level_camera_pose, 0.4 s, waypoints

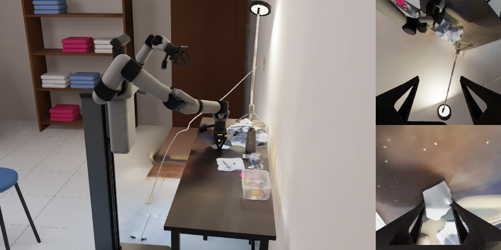R 165 795 1874, 0 100 0, 4 0 100, 57. L -1 387 2015, 80 59 -8, -21 40 89, 89. Camera 807, 0 34 94, 100 0 0
R541699719500600500504500600057 L500597754580559492479540589089

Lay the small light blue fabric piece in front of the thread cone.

R541690718500600500504500600053
